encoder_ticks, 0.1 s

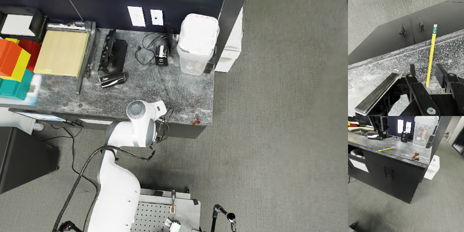R joints 10 39 -8 -86 0 135 20, 760 42 104, 18 -5 -98, 27 96 0, 34. Camera 538 -96 1039, 25 4 -97, 14 -99 0
2164,2495,1961,1073,2051,3586,2276,34

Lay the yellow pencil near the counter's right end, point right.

2162,2577,1966,1187,2061,3544,2293,35
